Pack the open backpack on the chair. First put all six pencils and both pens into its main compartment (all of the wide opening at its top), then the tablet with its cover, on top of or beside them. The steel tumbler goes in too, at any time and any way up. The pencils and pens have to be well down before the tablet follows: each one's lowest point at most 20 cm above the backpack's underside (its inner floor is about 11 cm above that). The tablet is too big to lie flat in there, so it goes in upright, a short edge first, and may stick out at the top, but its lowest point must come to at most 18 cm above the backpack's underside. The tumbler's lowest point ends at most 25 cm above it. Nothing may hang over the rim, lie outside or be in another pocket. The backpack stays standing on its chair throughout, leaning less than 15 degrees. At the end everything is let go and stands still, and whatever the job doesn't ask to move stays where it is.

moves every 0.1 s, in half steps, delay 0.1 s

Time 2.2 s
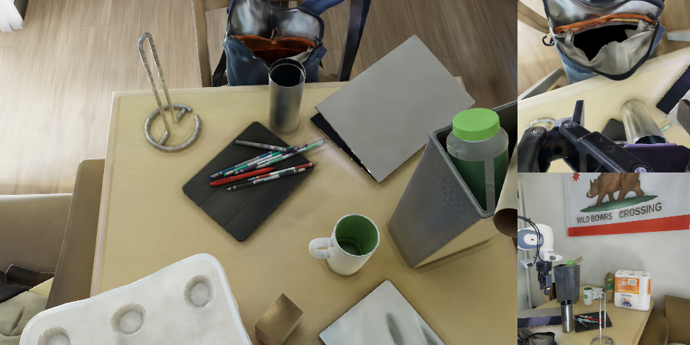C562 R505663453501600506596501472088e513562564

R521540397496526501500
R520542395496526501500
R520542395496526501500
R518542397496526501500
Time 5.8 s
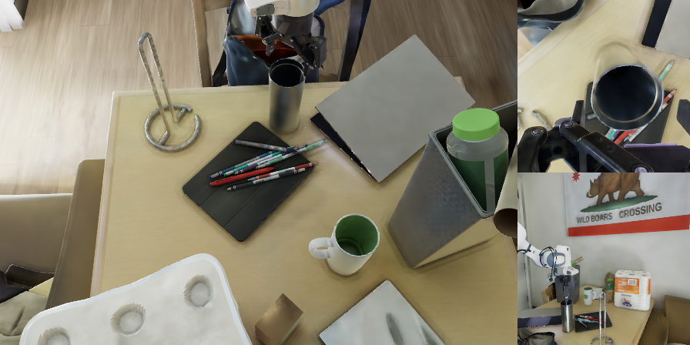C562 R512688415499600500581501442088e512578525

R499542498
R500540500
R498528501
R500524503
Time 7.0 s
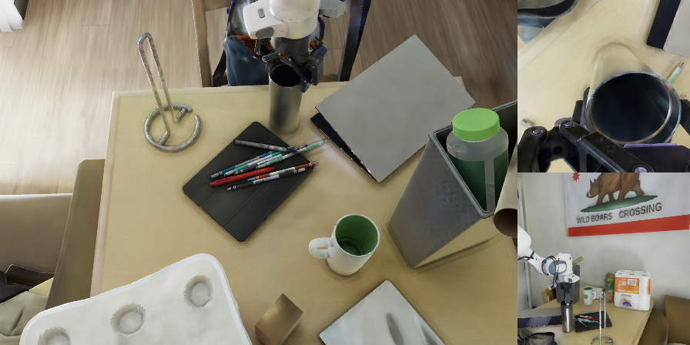C562 R512700413499600500581501442088e512582520

R499502508
R499502508
R499502508
R499502508
R499500508
R499498506
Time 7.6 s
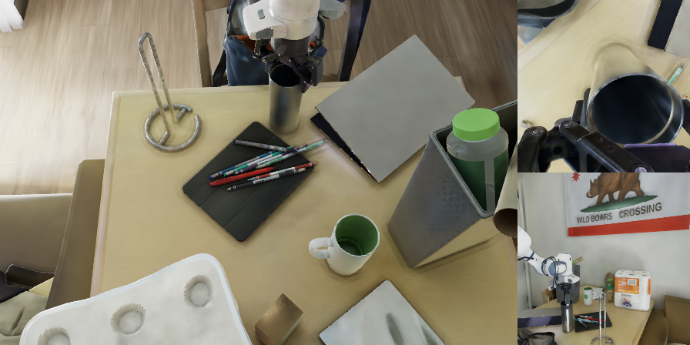C562 R512701413499600500581501442088e512582520

R499496506
R501494504
R500494503
R500494503
R500496503
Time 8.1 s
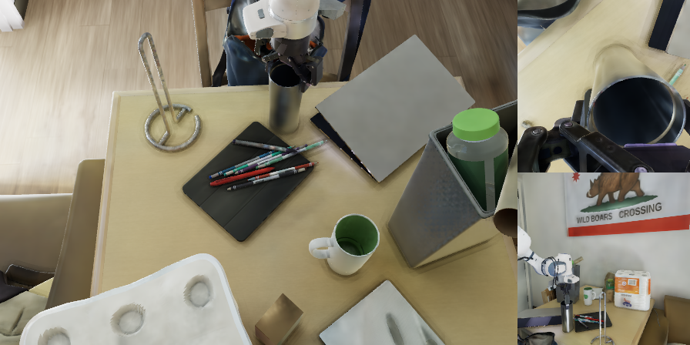C562 R512701414499600500581501442088e512582521

hold
hold
hold
hold
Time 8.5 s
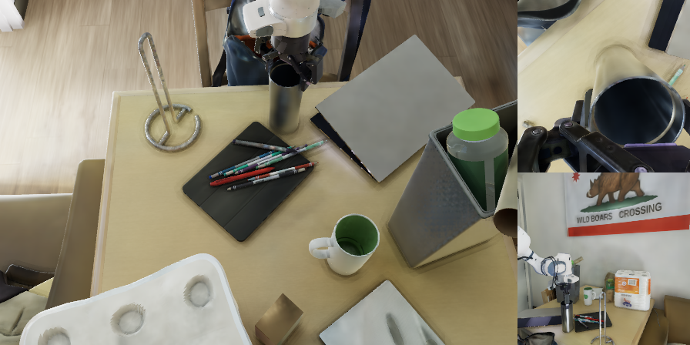C562 R512700414499600500581501442088e512581521

hold
R499500498502500499460
R499500498502500499460
R502500499502500499460
R502500499502500499460
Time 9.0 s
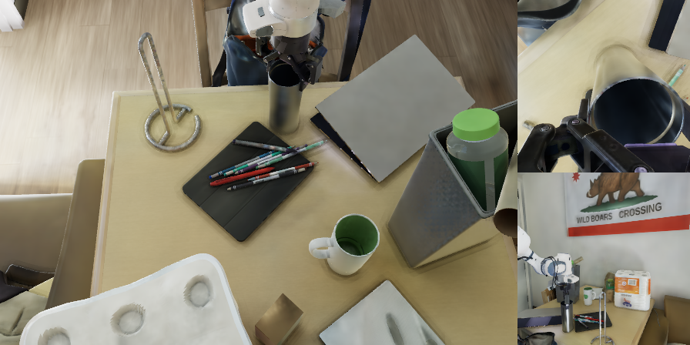C562 R511700414499600500581501442079e512581521

R502500499502500499460
R502500499502500499460
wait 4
R502468499
R502436499
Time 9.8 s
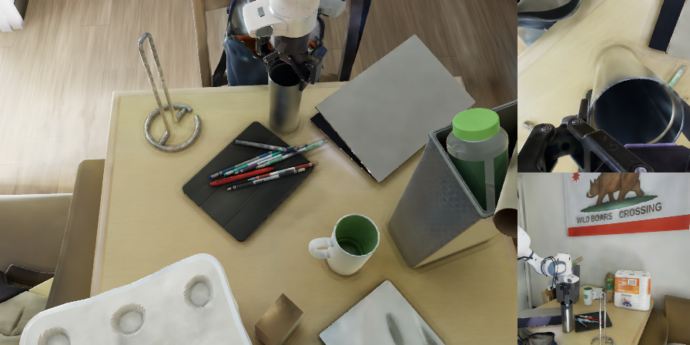C562 R511700415499600501581501442079e512581521

R503414516
R504398536
R505408566
R507424590
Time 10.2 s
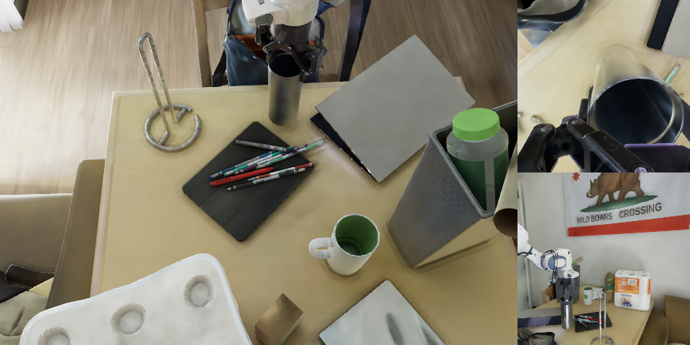C562 R511691416499600502581502442079e512578525

R510442606
R511452613
R512454618
R512456612
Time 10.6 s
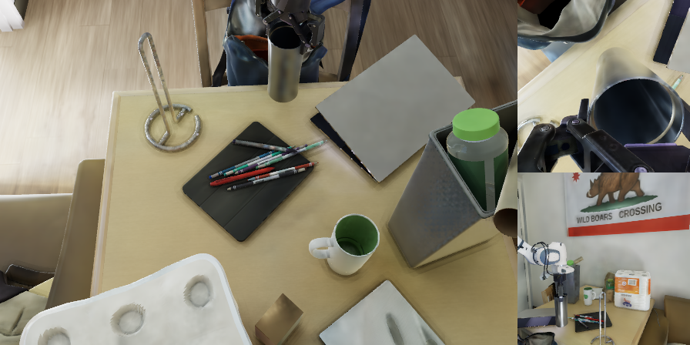C562 R511683427499600503581503442079e512571536

R512462589495500497490
R513466578495500497490
R512472565493500498490
R512476558495500497490
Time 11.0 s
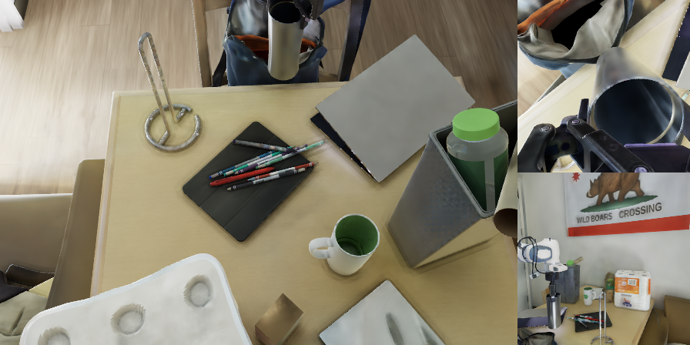C562 R511679438499600503581503442079e513566546

R512478549495500497490
R510480541495500497490
R511482535493500498490
R510482531493498498490
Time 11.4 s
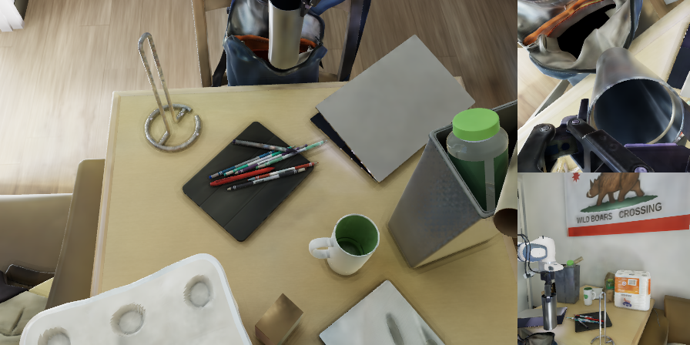C562 R512677445499600503581503441079e513564553

R510482528495498497490
R510482525495500497490
R510484525495500497490
R509486521495500497490
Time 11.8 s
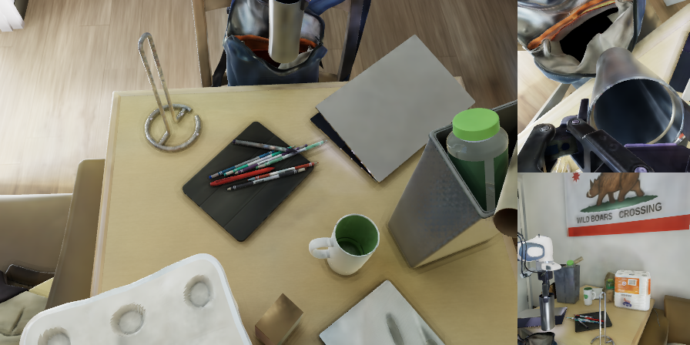C562 R512675448499600503581503441079e513563557

R510488515495498497490
R509490511495498497490
R509490508
R509490505
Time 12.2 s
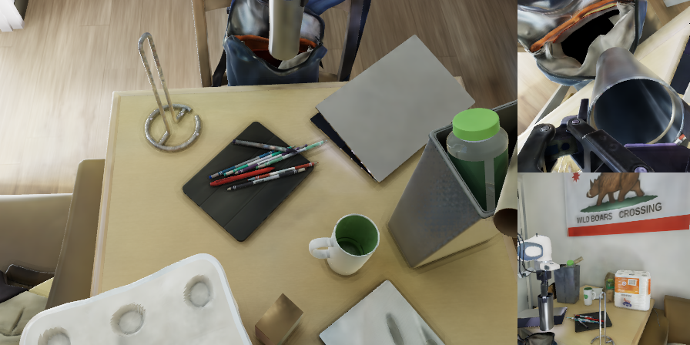C562 R512675450499600503581503442079e513563559

R509490505
R508492504
R507494502
R504498499
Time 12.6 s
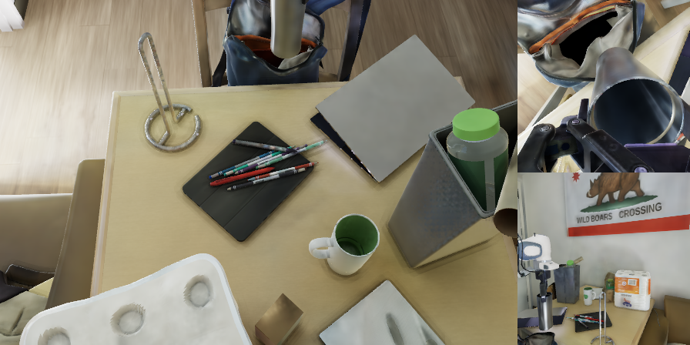C562 R513674451500600502581501442079e513563560

hold
R500502497
R499504496
R499502496
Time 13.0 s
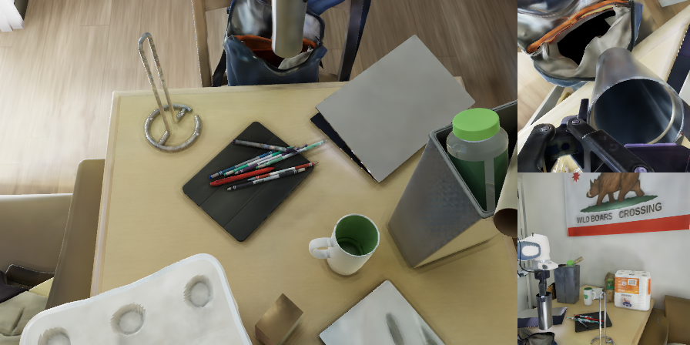C562 R513673451500600500582500442079e513562562

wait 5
R486498524
R472496551
R465492565
R446500576
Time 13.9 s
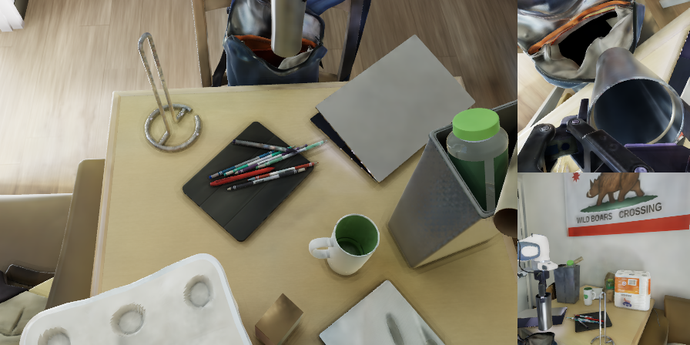C562 R512674453500600501582500442079e513562563

R433508576
R431514570
R442540556
R458564543
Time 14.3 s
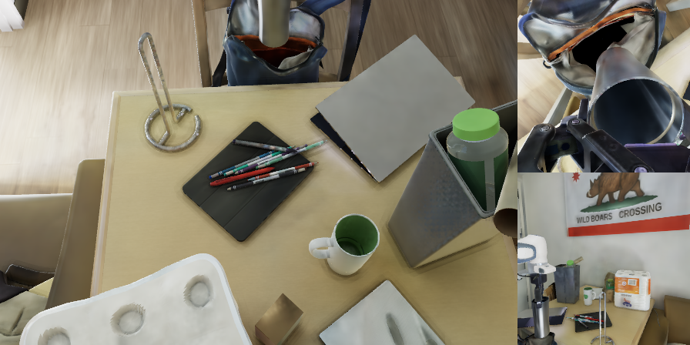C562 R504676461501600501581500442079e512562569

R471566531
R481578521
R486586511
R487592506
